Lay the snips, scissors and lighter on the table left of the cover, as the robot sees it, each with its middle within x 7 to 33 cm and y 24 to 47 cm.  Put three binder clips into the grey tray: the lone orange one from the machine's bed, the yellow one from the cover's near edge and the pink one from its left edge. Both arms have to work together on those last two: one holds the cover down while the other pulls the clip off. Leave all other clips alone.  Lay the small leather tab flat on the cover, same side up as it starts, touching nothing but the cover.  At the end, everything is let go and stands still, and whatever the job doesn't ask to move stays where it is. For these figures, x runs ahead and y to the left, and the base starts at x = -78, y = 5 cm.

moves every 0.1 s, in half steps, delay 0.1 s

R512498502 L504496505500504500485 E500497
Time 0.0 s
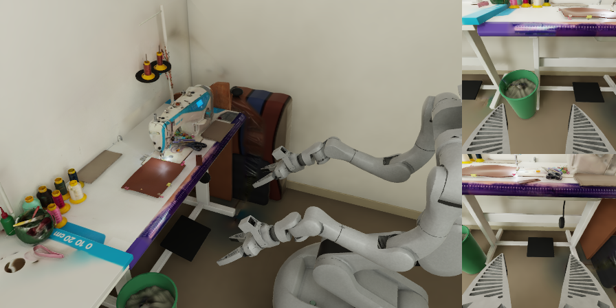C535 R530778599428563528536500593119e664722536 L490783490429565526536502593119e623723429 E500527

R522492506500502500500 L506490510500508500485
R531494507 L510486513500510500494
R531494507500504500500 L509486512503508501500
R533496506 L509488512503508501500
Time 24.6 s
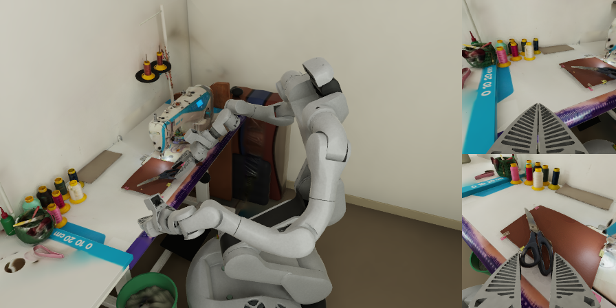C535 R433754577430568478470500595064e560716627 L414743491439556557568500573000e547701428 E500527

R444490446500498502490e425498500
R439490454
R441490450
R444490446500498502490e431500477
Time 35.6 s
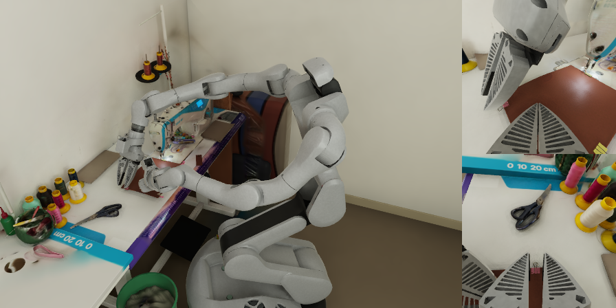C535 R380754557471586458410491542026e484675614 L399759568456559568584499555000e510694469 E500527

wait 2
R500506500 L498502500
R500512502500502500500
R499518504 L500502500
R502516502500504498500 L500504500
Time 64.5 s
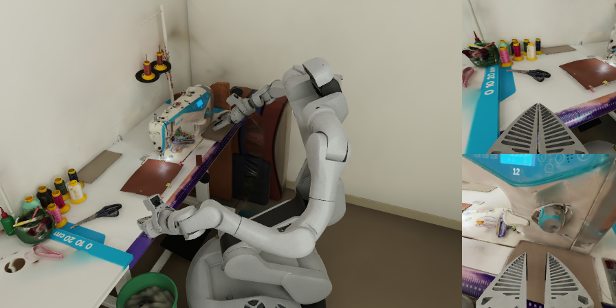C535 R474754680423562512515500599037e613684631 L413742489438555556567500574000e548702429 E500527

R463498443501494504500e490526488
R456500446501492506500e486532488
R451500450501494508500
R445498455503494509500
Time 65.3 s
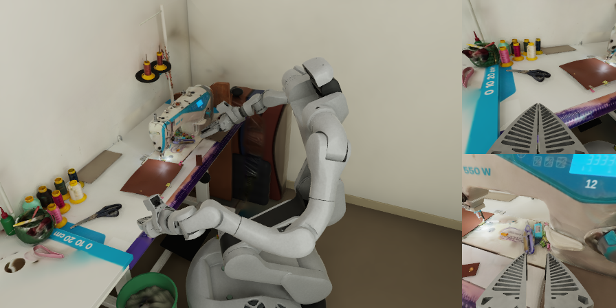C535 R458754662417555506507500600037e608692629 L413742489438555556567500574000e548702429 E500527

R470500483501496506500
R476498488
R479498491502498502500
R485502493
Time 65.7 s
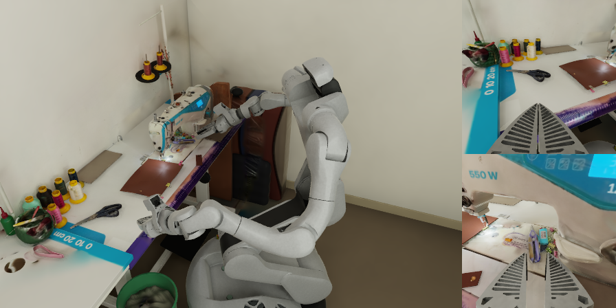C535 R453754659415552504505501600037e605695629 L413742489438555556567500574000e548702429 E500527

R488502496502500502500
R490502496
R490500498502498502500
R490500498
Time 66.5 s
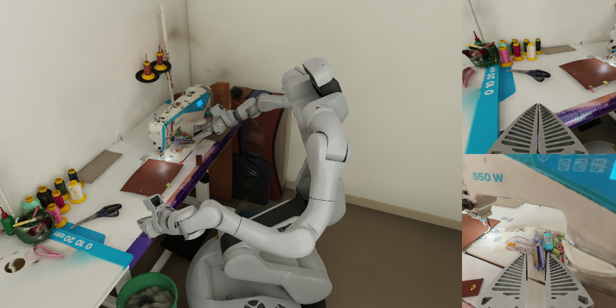C535 R449754657414551503503500600037e603697629 L413742489438555556567500574000e548702429 E500527

hold
hold
hold
R496506501
R491512503500502502500
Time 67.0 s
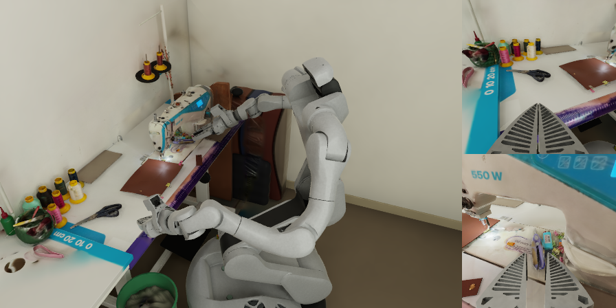C535 R449754657414551503503500600037e602698629 L413742489438555556567500574000e548702429 E500527

R483524505
R476528510
R481522507
R488516502
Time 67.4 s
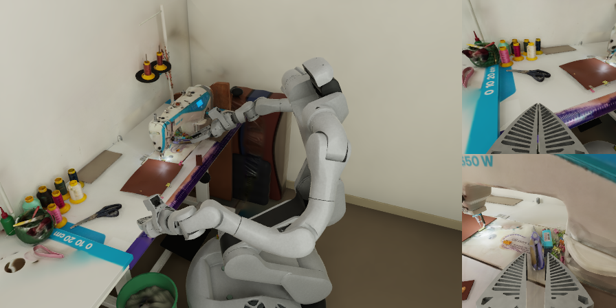C535 R446759658414550504504500600037e599701628 L413742489438555556567500574000e548702429 E500527

R494510501500502500463
R498504502500502500463
R500502500500500500481
R500502498500500500481
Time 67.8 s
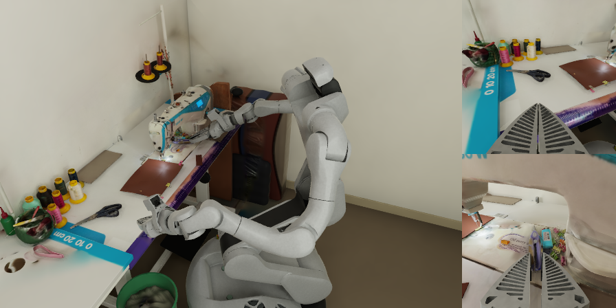C535 R445760658414550504505500600020e598701628 L413742489438555556567500574000e548702429 E500527

R500502500500500500481
R509474483
R518446466
R516458476
R509490493
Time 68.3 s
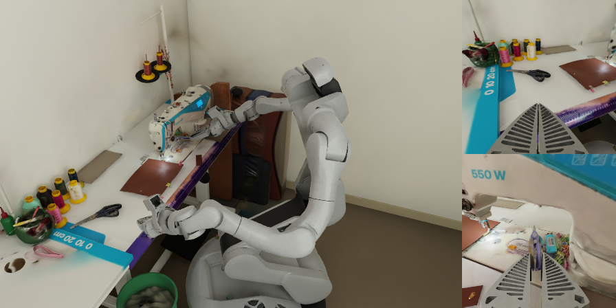C535 R446754654413550504505500600020e600700628 L413742489438555556567500574000e548702429 E500527

R504500503
R501500504
hold
hold
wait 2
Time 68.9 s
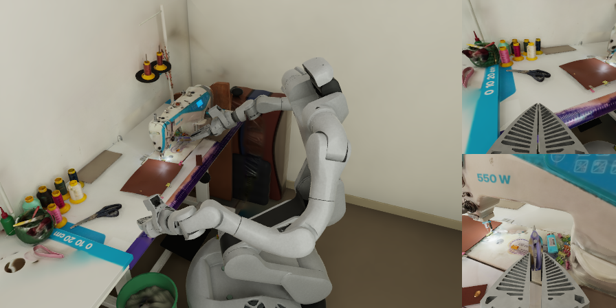C535 R447753653413550504505500600020e602699628 L413742489438555556567500574000e548702429 E500527

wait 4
R520498477500492500490
R538496453500482500490
R546496443502478500490
R548498443502478500490
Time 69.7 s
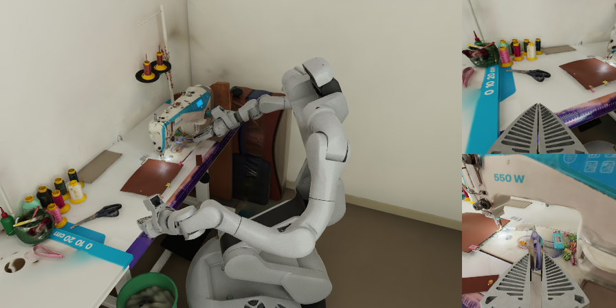C535 R451753648414550497497501600020e605696628 L413742489438555556567500574000e548702429 E500527

R541498436502480500490
R532498430500480500490
R517498422500482500490
R505500422500484500490
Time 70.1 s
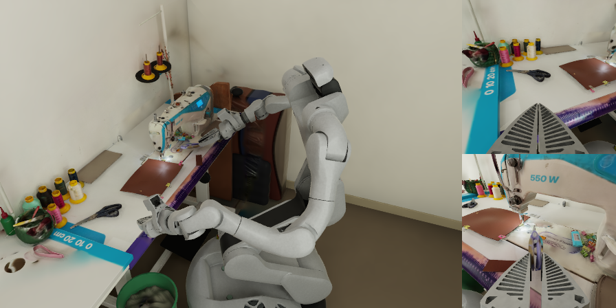C535 R458753636415550486484500599020e611690627 L413742489438555556567500574000e548702429 E500527

R488498421500486500490
R480498424502486500490
R476498425502488500490e480524499
R474496425500490502490e478528496
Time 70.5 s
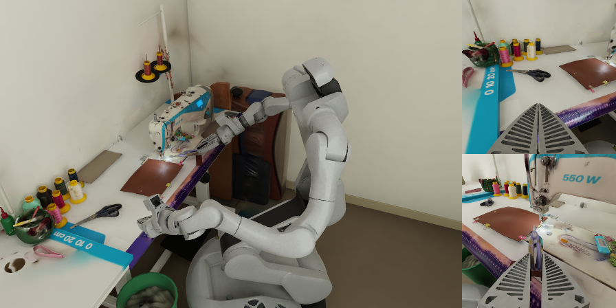C535 R457753622417551479475500597020e610690628 L413742489438555556567500574000e548702429 E500527

R470494424500490502490
R469494426502490502490
R469494426502490502490
R467494428502492502490
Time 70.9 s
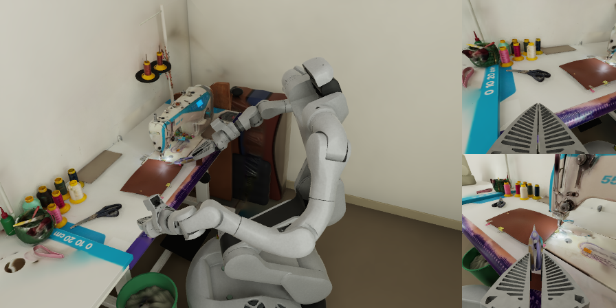C535 R452753608418551474470500595020e605695629 L413742489438555556567500574000e548702429 E500527

R467494430502492502490
R463492429500492502490
R461492429500492502490
R461490431502494502490
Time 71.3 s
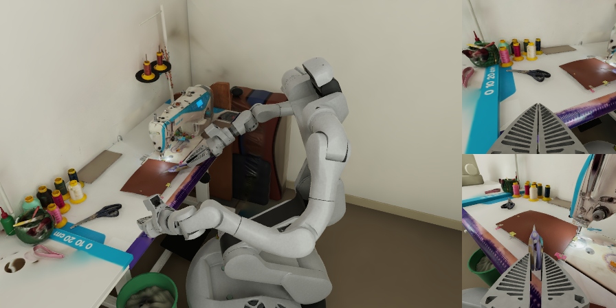C535 R446754594419551470465500594020e598700629 L413742489438555556567500574000e548702429 E500527

R461490431e452542486
R459490429500496502490e449544480
R456486434
R456486436501496504490
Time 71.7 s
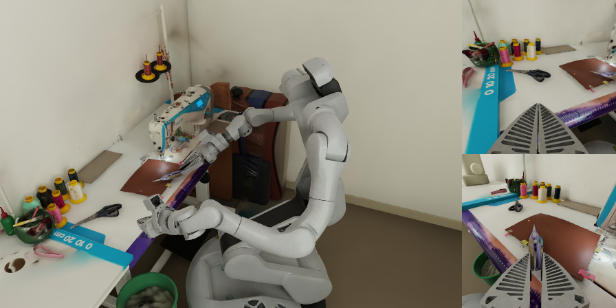C535 R440754581421551468463501593020e589708627 L413742489438555556567500574000e548702429 E500527

R456488434501494504490
R457490438
R455490440
R456490436500496502490
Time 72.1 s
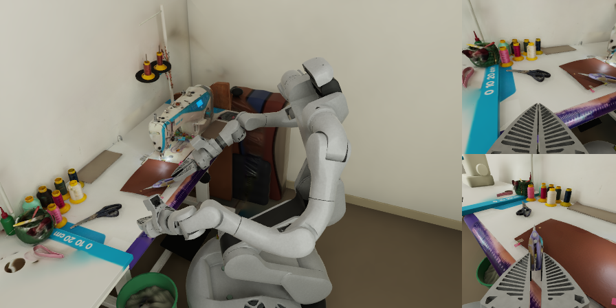C535 R433754568421551466460500592020e578714624 L413742489438555556567500574000e548702429 E500527

R455490438
R455490438501496504490
R456490436
R455490440500498502490
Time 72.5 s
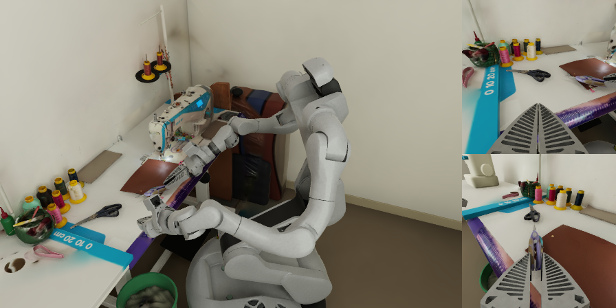C535 R426754555422551463458500591020e567719618 L413742489438555556567500574000e548702429 E500527

R455488438
R456488436500496502490
R456488436
R455490438e449512451
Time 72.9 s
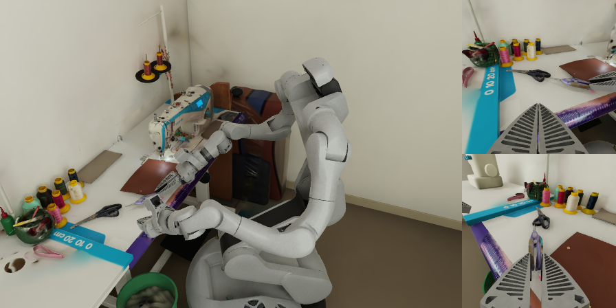C535 R419754542423551462456501590020e557723611 L413742489438555556567500574000e548702429 E500527

R456490434501498504490
R458490434500496502490
R456490436
R456492436502498502490
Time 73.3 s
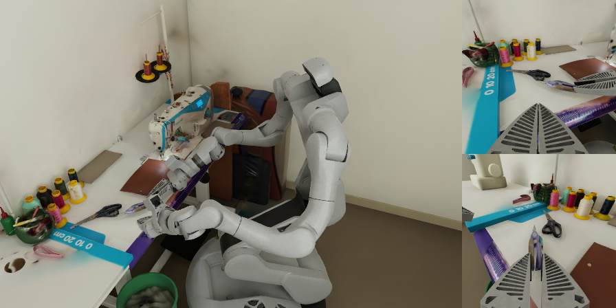C535 R412755529424551460454501589020e547724602 L413742489438555556567500574000e548702429 E500527

R460492437501496504490
R472490463
R475496470
R477506466
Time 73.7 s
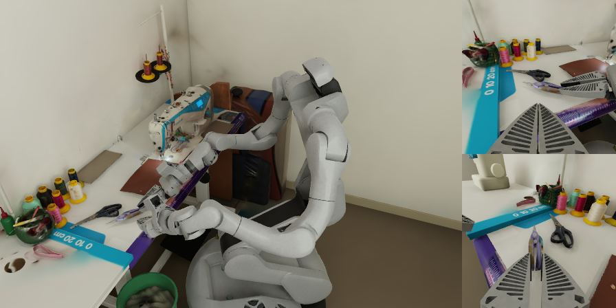C535 R406755520424551460453500588020e540724596 L413742489438555556567500574000e548702429 E500527

R477504464
R478500470
R485504479
R490506486
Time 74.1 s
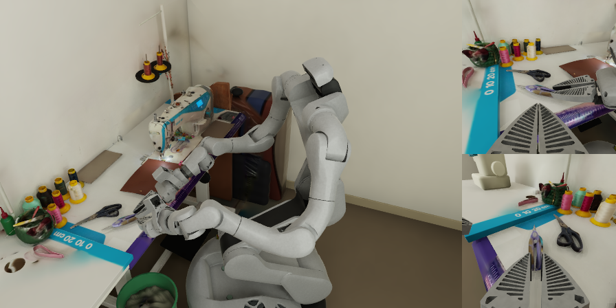C535 R402758515424551459453500588020e537724592 L413742489438555556567500574000e548702429 E500527

R494506489
R494504489
R496502489
R496502489
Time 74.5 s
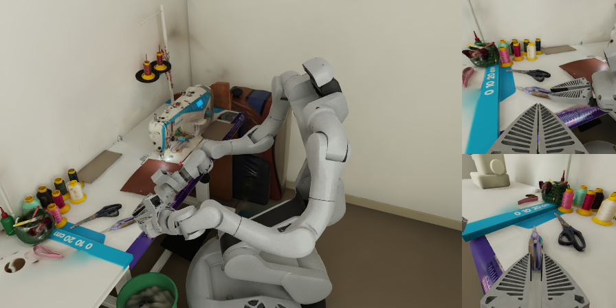C535 R401760514424551460453500588020e536724591 L413742489438555556567500574000e548702429 E500527

R496502489
R498502489
R499500492500498500519
R501500494500498500519
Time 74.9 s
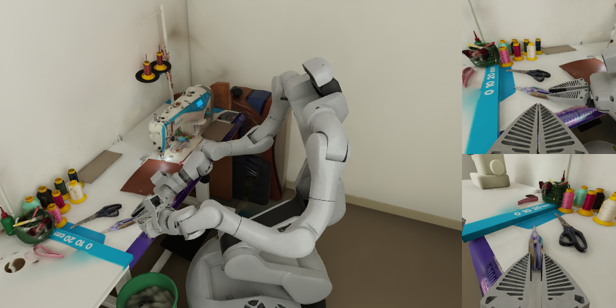C535 R401761513424550459453500588020e536724591 L413742489438555556567500574000e548702429 E500527

R501500494500500500517
R501498494
R501498496
hold
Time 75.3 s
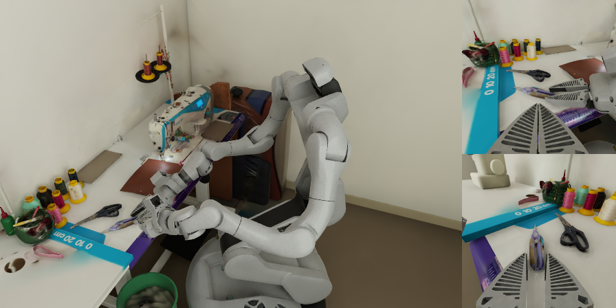C535 R401761513424550459453500588037e536724590 L413742489438555556567500574000e548702429 E500527

hold
R504488503 L498502512
R505478505 L496504524500502500500
R507474509 L495504530498504500500
R509474509 L494502525
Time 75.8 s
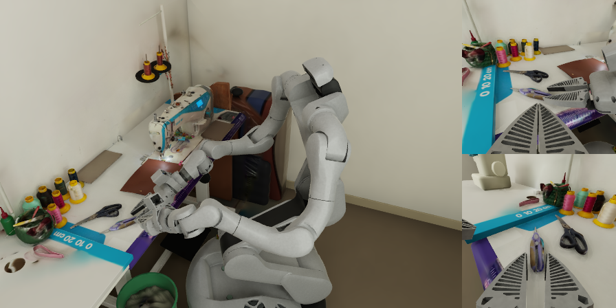C535 R401758513423550459453499588037e536724590 L413743493439556557568500573000e547702430 E500527

R509478509500502500500 L493502521500502500500
R510488514500504500500 L494504523
R512496516498506498500 L492504525500502500500
R512500516498506498500 L492504527498504500500
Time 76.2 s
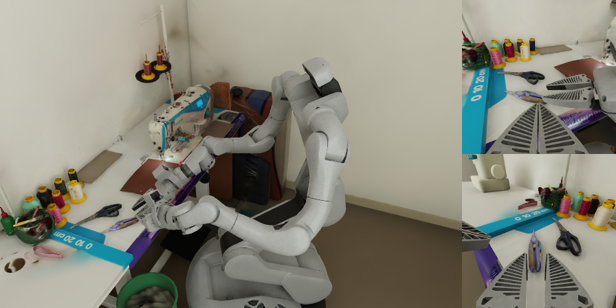C535 R403754515423550461454499589037e538724591 L412744498440556558569500572000e544703431 E500527

R514502516498506500500 L492502527
R513502518498506500500 L492502527
R511500520498506500500 L494504527500502500500
R509498520500506500500 L494504527
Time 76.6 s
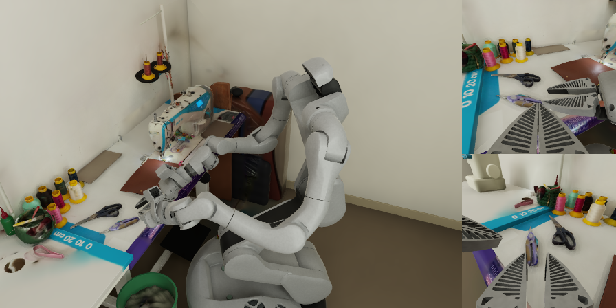C535 R405755518421550464458499591037e541725591 L411744504442556558571500571000e541703433 E500527

R506498511 L493502515
R509500518500506500494 L495500517500502500500
R512500526500508500494 L495504521
R515500531500510500500 L494504527500504500500
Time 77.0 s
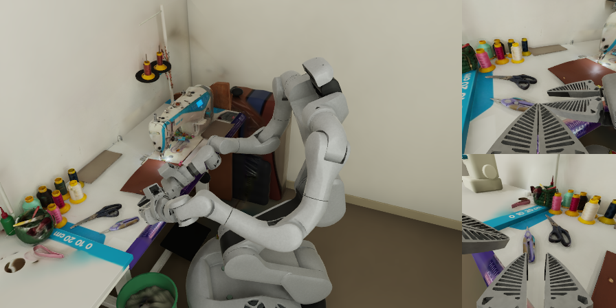C535 R407755521420550466461499592033e544725591 L411745508443556560572500570000e539703435 E500527

R515500531500510500500 L492504527
R516502529500508500500 L492502527498504500500
R515502531500508500500 L493502529
R515502531500510502500 L492502527500502500500
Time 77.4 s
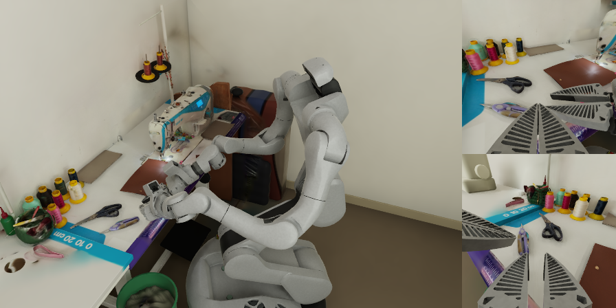C535 R410755526418550471466499594031e549726591 L410746514445557561574500567000e536703437 E500527

R509500520498506502500 L493502515
R511500518498506500500 L493502515
R512498526500508500500 L492502523500502502500
R516500529500510500500 L493504529
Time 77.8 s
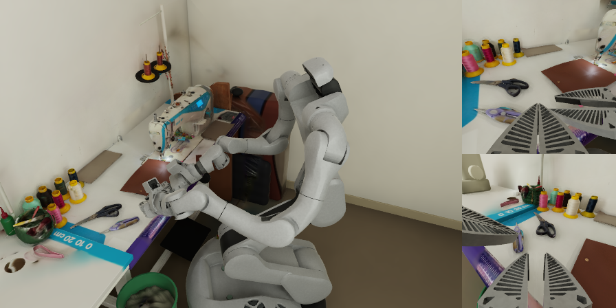C535 R412755530417549475470499596031e554726592 L409747518445557562575499567000e534703439 E500527

R515502531500510500500 L492502527498504502500
R514500527500508500500 L494502525
R510498524500506500500 L492500523
R508498524500506502500 L492502527500502500500
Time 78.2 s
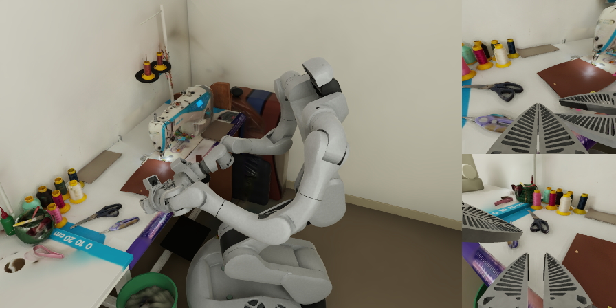C535 R415755535416549479475499597031e558726592 L408748524447557562576500565000e531703441 E500527

R510500524500508502500 L493504529
R510500524500508500500 L492502527500504500500
R511498520498506500500 L493502529
R511498522500506500500 L491500529500504500500
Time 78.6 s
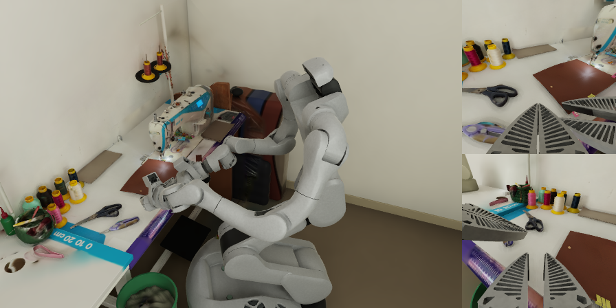C535 R417755538414549482479499598031e562726592 L407749529448557563577500563000e529703444 E500527

R511500522500506500500 L493502529
R506498515 L493500515
R503498517500506500494 L495502517500502502500
R505498521500506502494 L492504523
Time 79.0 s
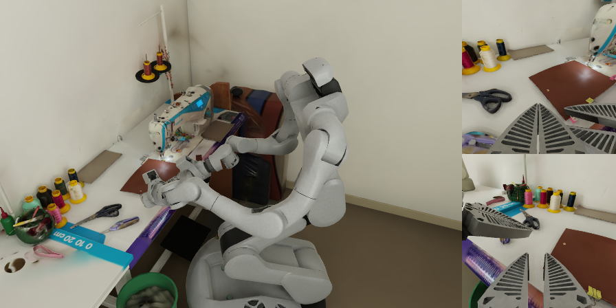C535 R419755541414549485482499598029e564725592 L407749534450557565578499562000e526702447 E500527

R508498524500506502500 L491502529498504500500
R510498524500506500500 L491502529
R510498524500508500500 L491500529
R510500524500508500500 L493502529500504502500
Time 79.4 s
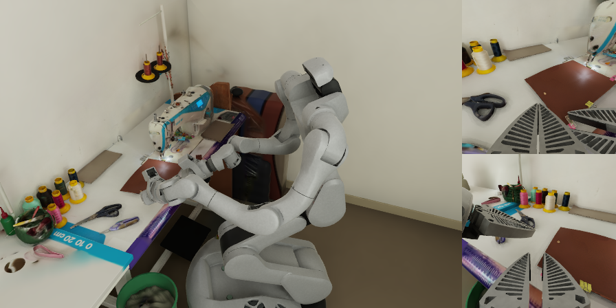C535 R421755544413548488486499599024e567725592 L406750540451558565580499560000e523701449 E500527

R511500522500506500500 L493502529
R506498515 L495500517
R505498517500506502500 L495500519
R507498521500506502500 L492502523500502500500
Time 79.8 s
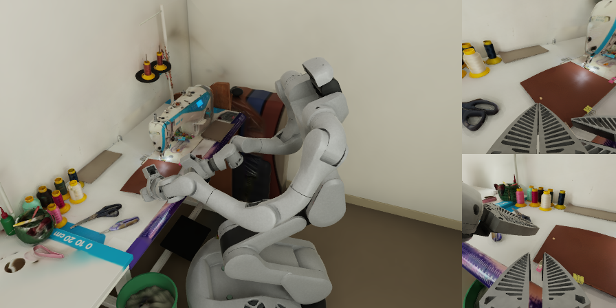C535 R423755547413549491489499599024e570725592 L405751544452558566581500559000e521701452 E500527

R511500520498506500500 L493502529
R511498522500506500500e520496491 L493502529500504500500
R508498524500508502500 L493502531
R511500520498506500500 L491500529498504502500
